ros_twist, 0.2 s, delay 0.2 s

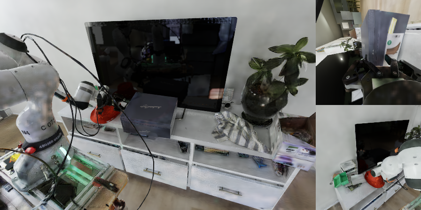R 490 18 120, 29 -91 -28, 0 29 -96, 68. Camera -167 -636 695, 71 45 -54, 50 -86 -6

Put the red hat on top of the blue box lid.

twist: {linear: {x: -0.011, y: 0.044, z: 0.013}, angular: {x: 0.00, y: 0.00, z: 0.00}}
gripper: {position: 0.068}
